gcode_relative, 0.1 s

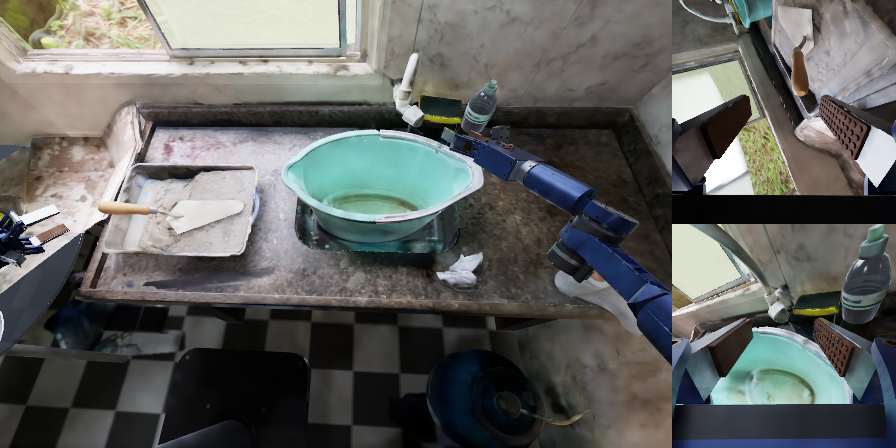R 669 -605 228, 81 43 -41, 27 -88 -38, 62. L 453 241 190, 76 -54 -36, -13 41 -90, 66. Camera 183 -383 773, 43 5 -90, 5 -100 -3

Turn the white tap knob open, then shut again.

M2
